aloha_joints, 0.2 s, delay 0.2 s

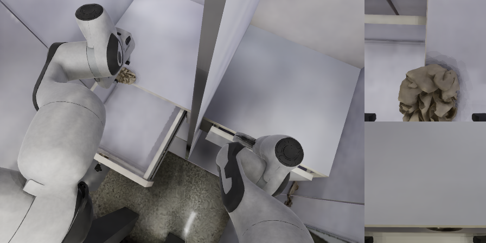R joints -3 52 -1 -97 4 161 38, 694 -249 -9, 20 1 -98, 1 -100 -1, 78. L joints -23 65 48 -78 -50 120 -14, 714 334 62, -1 0 -100, 100 3 -1, 78. Camera 460 -56 758, 25 13 -96, 46 -89 0
[-0.409, 1.129, 0.833, -1.354, -0.878, 2.088, -0.241, 1.00, -0.044, 0.905, -0.013, -1.694, 0.078, 2.802, 0.661, 1.00]

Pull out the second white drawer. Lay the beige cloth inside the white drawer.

[-0.379, 1.200, 0.797, -1.316, -0.910, 2.137, -0.237, 1.00, -0.044, 0.924, -0.012, -1.679, 0.077, 2.807, 0.662, 1.00]
